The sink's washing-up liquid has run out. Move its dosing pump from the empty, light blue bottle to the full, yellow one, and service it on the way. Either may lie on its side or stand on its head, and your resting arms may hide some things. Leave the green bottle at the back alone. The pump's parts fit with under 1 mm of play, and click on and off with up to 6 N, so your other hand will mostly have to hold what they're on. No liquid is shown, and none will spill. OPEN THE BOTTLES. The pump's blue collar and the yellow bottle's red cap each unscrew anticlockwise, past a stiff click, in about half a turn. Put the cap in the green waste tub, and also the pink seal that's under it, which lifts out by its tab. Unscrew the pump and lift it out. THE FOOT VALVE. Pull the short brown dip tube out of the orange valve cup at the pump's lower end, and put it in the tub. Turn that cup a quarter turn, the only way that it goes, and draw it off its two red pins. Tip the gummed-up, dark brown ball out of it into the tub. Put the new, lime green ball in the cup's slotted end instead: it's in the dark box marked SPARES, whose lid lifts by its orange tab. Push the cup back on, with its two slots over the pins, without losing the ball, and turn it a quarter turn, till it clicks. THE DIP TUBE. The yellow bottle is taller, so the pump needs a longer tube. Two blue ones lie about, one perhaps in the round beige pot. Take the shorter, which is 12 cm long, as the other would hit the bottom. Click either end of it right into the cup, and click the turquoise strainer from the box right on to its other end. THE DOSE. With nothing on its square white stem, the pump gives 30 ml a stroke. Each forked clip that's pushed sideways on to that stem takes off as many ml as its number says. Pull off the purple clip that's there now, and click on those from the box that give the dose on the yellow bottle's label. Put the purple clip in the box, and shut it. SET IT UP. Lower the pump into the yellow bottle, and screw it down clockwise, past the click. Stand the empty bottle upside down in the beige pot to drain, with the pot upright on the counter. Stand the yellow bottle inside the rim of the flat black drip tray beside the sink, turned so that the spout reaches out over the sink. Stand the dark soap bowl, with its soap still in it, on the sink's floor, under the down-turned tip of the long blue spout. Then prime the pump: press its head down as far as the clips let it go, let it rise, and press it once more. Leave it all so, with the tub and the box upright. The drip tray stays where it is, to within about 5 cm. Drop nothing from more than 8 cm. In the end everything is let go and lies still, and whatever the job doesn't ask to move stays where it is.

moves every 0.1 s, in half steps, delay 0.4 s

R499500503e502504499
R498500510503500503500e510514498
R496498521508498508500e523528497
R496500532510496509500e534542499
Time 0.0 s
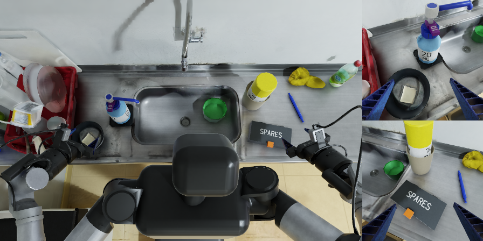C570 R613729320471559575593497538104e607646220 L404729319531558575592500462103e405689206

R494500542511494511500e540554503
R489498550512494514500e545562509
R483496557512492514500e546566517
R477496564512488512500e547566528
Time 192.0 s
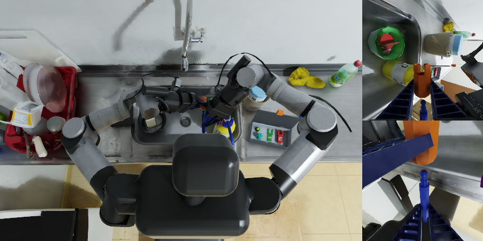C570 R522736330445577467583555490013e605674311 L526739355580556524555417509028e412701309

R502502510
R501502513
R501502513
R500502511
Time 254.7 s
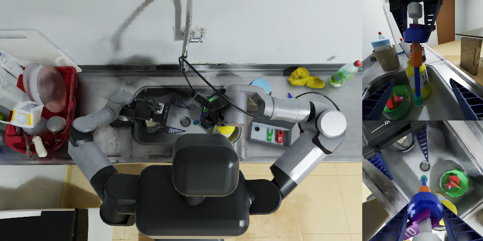C570 R529730337473593523555495584056e607664306 L508746339597502478478516404102e412704309

R550446490510474494490e532484447
R541454489510478494490e525488455
R528464490509482496490e518492466
R517480493506490498490e510496478
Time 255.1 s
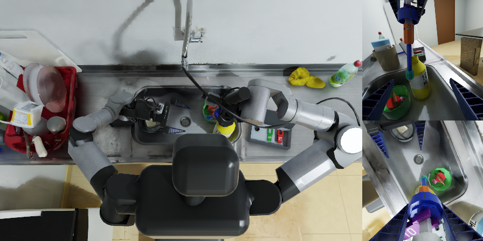C570 R542718337474593525534485593056e614660296 L508746339597502478478516404102e412704309

R506494498e503498492
hold
hold
hold
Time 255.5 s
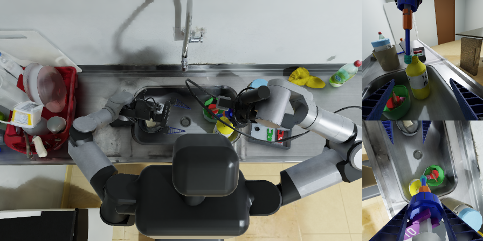C570 R549711335474593527522478595056e619658288 L508746339597502478478516404102e412704309

hold
R502498499499496498490e500500500
R508498499500488496490e500500500
R517496499502478490490e502502499
R523494499503470486490e502504499
R527494497502464484490e502504499
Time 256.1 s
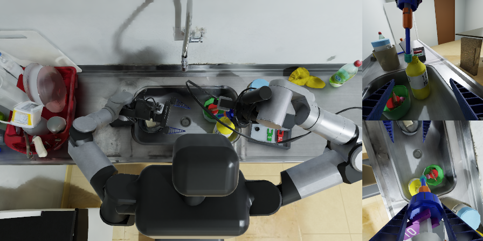C570 R549711334474593527520478595056e619658288 L508746339597502478478516404102e412704309

R529494497502462484490e502504499
R528494495500464485490e504504498
R526494495499468487490e502502499
R520494496501476491490e502502499
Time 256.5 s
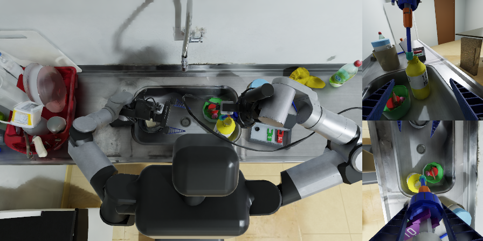C570 R554710334479595522492476597056e619659287 L508746339597502478478516404102e412704309

R512496497500486494490e502502499
R504498498499494498490e500500500
hold
hold
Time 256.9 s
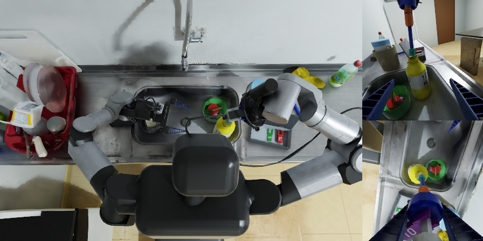C570 R559709333483597518470477593056e620659287 L508746339597502478478516404102e412704309

hold
hold
hold
hold
